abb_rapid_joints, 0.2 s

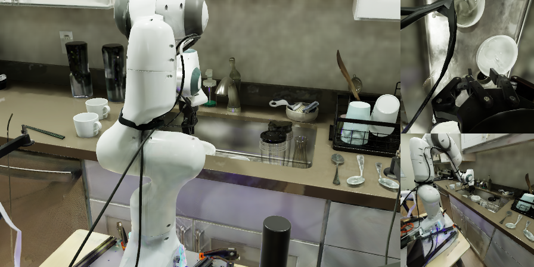R joints 6 10 4 -131 -2 151 98, 564 103 -13, 17 3 -99, 98 9 17, 45. Camera -741 -364 604, 87 28 -40, 31 -95 0
MoveAbsJ [5.9,9.6,4.5,-131.3,-2.5,151.5,97.9], vmax, fine, tool0;
g_MoveTo 45.0;

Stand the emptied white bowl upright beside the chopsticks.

MoveAbsJ [7.9,14.0,3.5,-128.3,-6.2,152.2,105.1], vmax, fine, tool0;
g_MoveTo 44.6;
